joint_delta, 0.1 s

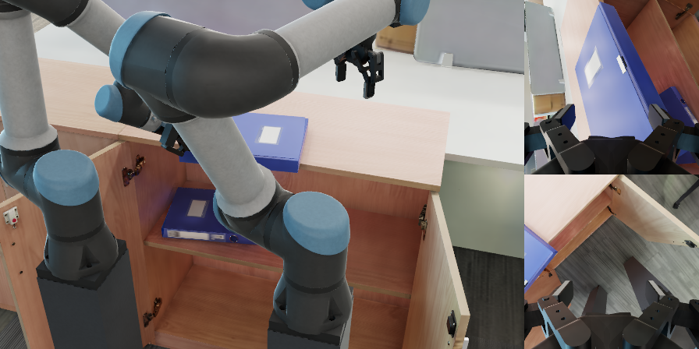R joints -204 -118 115 -90 -90 18, 333 -249 739, 3 -2 -100, -67 -75 -1, 85. L joints -207 -87 134 -13 -262 -90, 434 139 510, 67 -50 -55, -50 25 -83, 85. Camera -902 -421 1336, 80 24 -55, 29 -96 0

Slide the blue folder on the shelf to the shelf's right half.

L533496523462541518499
